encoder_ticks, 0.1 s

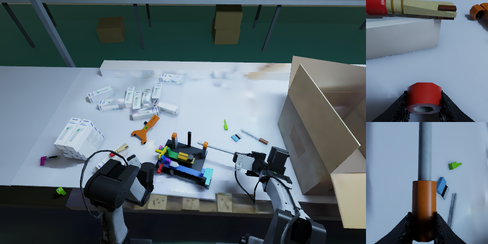R joints -19 79 39 -6 -32 -92, 360 -260 117, 73 30 -61, 68 -20 71, 20. L joints -16 110 21 53 -49 -29, 344 265 17, 71 57 -41, 63 -78 0, 28. Camera -53 -8 872, 62 3 -78, 4 -100 -1
1834,2950,2496,1982,1685,1003,20,1872,3297,2282,2649,1494,1722,28

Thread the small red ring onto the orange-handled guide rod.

1834,2950,2496,1982,1685,1003,0,1872,3297,2282,2649,1494,1722,49
